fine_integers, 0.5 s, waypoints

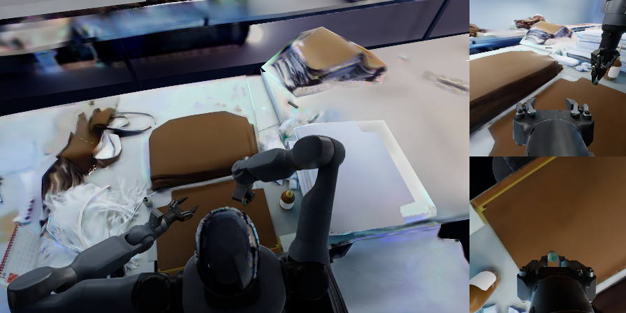R 412 -87 82, 4 -1 -100, 46 89 1, 21. L 420 157 130, 65 -61 -46, -69 -72 -1, 67. Camera -139 -14 1284, 56 -4 -83, -10 -99 -3
41248,-8655,8189,7301,30173,-14,2139,41985,15675,12962,22229,-9015,13678,6701

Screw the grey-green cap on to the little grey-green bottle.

34692,-20920,12863,-2985,31167,-37,0,44215,28638,9459,25739,-2752,15740,6628
